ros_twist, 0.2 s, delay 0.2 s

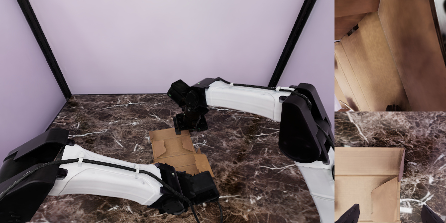R 390 -78 70, 32 2 -95, 15 -99 3, 74. L 194 -36 14, 59 -12 -79, -77 19 -61, 0. Camera -87 1 580, 76 0 -65, 0 -100 -1

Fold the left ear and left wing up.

right_twist: {linear: {x: 0.003, y: 0.000, z: 0.005}, angular: {x: 0.02, y: -0.01, z: 0.02}}
right_gripper: {position: 0.074}
left_twist: {linear: {x: 0.000, y: 0.000, z: 0.000}, angular: {x: 0.00, y: 0.00, z: 0.00}}
left_gripper: {position: 0.000}
